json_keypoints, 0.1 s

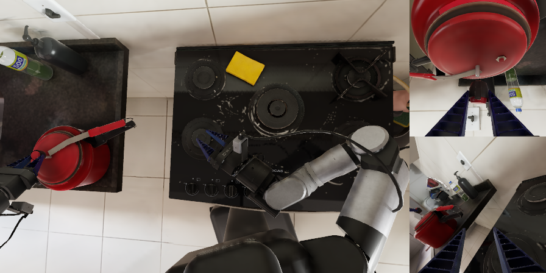R 371 -3 124, 83 55 -6, 40 -68 -61, 48. L 459 488 234, 53 -19 -82, 34 94 0, 33. Camera 280 -100 896, 11 12 -99, -31 -94 -15
{"right": {"points": [270.9, -69.4, 131.7, 357.3, 19.6, 144.6, 384.5, -26.6, 103.3]}, "left": {"points": [395.3, 511.4, 332.2, 468.4, 512.8, 233.6, 450.5, 463.2, 233.6]}}

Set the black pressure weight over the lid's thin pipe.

{"right": {"points": [270.9, -69.4, 131.8, 357.2, 19.7, 144.7, 384.6, -26.8, 103.1]}, "left": {"points": [392.4, 513.7, 329.6, 459.9, 497.2, 231.3, 453.1, 478.5, 231.8]}}
